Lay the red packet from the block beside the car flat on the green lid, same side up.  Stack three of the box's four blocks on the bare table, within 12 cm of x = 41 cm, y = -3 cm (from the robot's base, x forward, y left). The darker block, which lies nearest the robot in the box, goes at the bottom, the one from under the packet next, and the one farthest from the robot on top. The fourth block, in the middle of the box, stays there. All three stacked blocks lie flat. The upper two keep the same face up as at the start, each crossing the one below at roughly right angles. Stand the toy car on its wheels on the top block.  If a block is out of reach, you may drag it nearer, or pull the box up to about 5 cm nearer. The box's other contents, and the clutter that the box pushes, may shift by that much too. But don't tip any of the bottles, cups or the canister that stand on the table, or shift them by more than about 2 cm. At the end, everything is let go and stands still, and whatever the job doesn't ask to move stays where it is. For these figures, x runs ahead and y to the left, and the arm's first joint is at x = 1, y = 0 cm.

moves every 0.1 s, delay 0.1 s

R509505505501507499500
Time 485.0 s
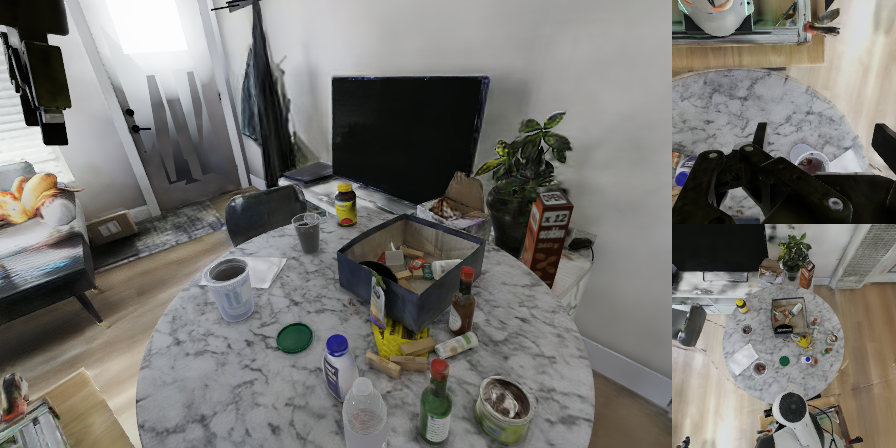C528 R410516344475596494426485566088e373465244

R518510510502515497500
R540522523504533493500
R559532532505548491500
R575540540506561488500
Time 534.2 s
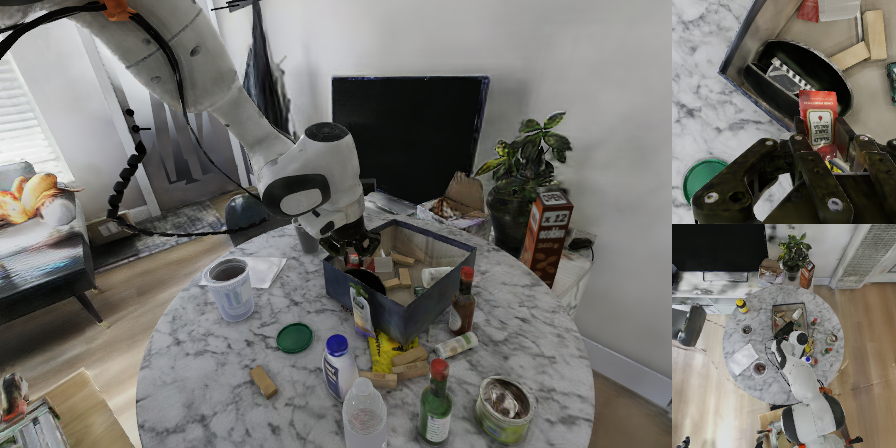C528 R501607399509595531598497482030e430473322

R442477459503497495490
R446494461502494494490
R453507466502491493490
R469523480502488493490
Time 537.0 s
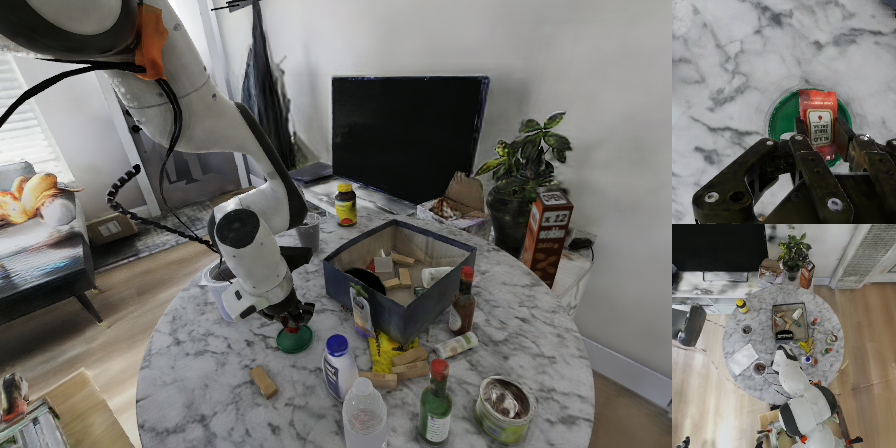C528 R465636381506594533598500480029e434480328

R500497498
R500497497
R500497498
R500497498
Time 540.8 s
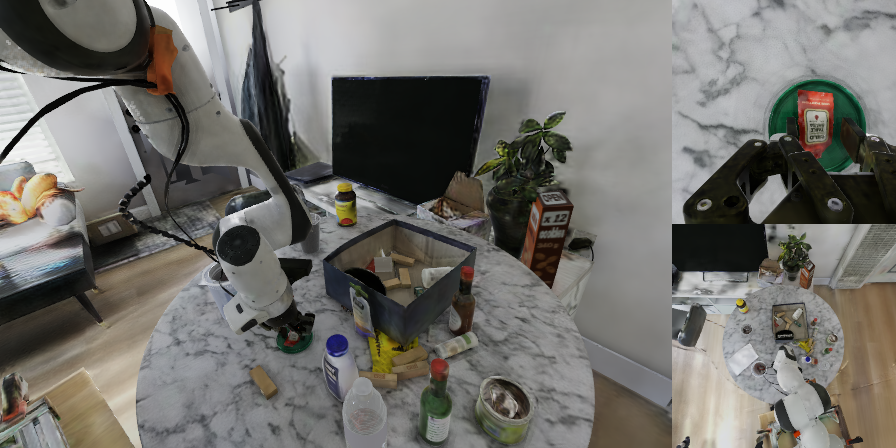C528 R465643380507594533598500480043e433484333

R500498499
R500498499
R499498499
R499499498
R499499498
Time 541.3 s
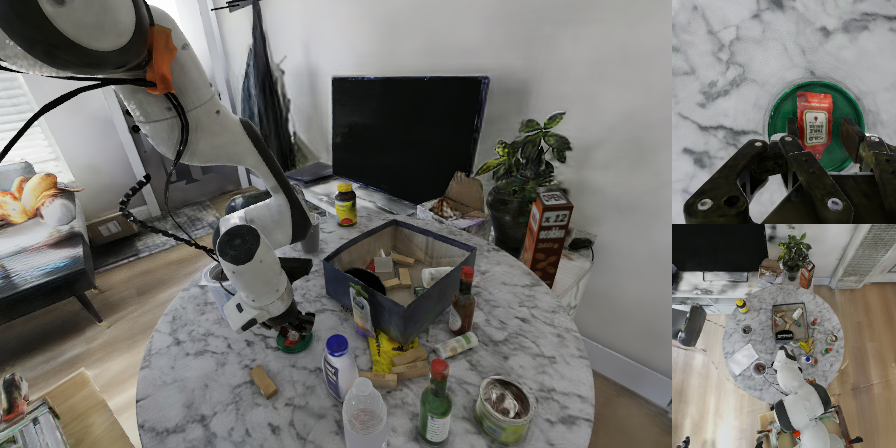C528 R465643380507594533598500480042e433484333

R499500498
R498495496
R498490495
R496480493501501501500
R494471491502501502500
R488452484502505506500
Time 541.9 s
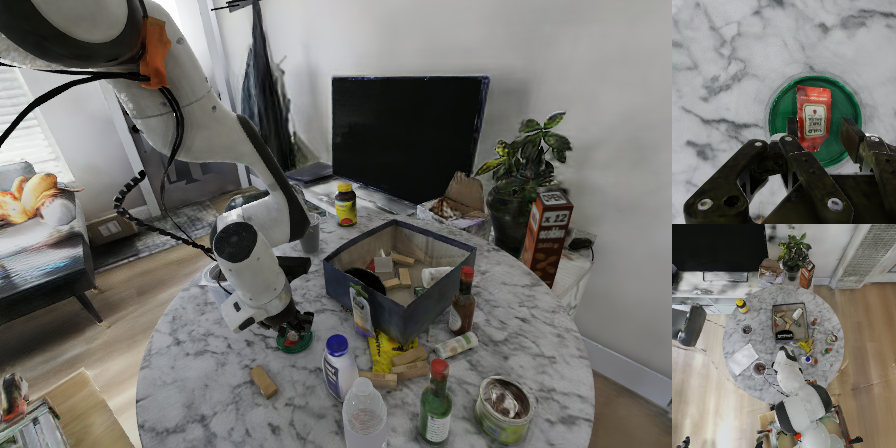C528 R464641378507594533598500480042e433482330

R484440479502509509500
R487447482502509507500
R493457482501510506500
R494470482498511505500
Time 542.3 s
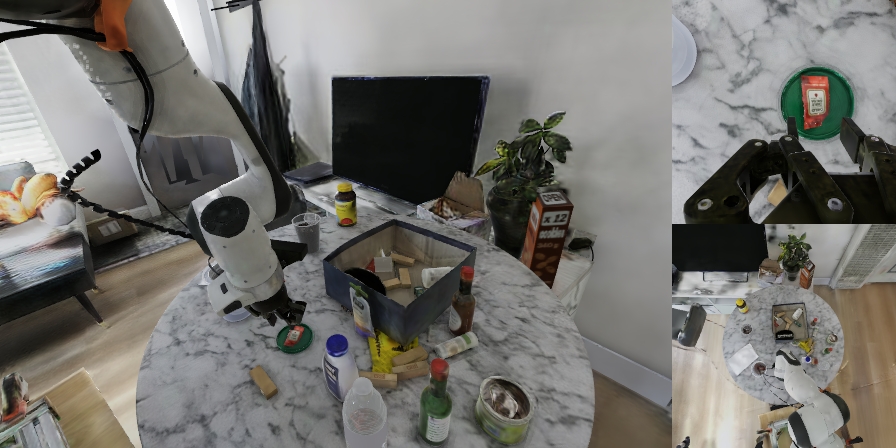C528 R462627374503594533596506474042e434472318

R490478485496513506500e470476482
R485483489496514506500e461478491
R476466480490526510500e428464477
R517458512494509507495
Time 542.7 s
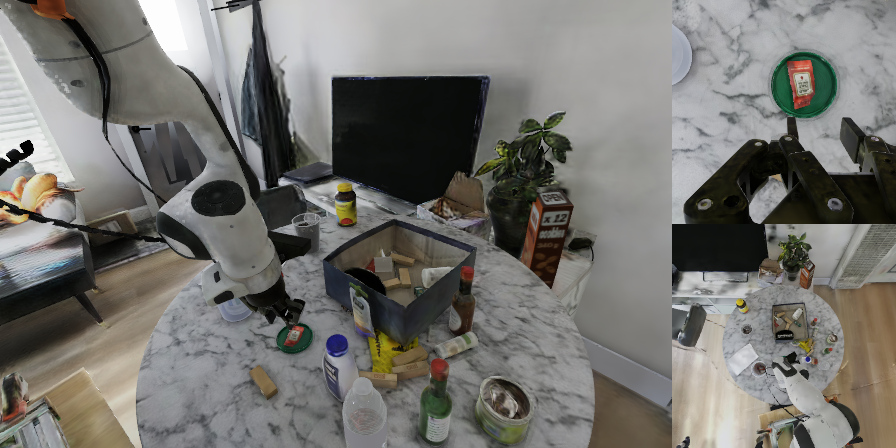C528 R463621368504596529593507463042e430466310

R560452541497492503495e480487488
R596461565500483500500e515508503
R625475582502476497500e546530520
R635491587503479496500e563549536
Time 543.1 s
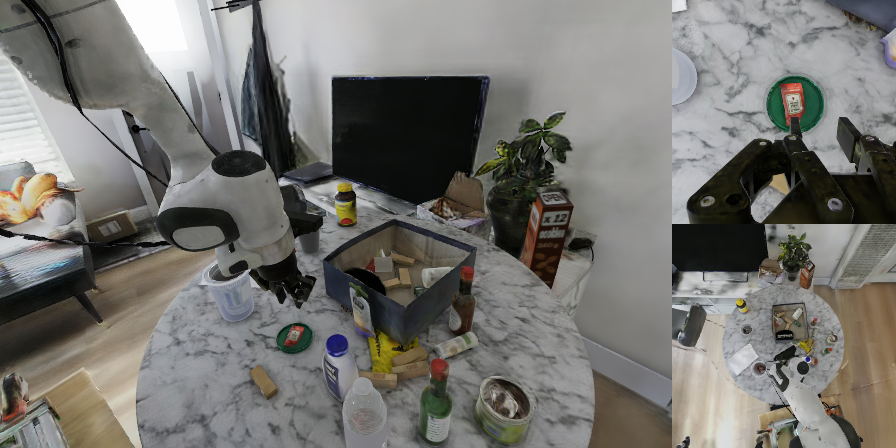C528 R472611377502596528594507468037e423463309

R630512587502483497500e572565548
R614534585501487499500
R600547583501488500500
R590552580501490501500
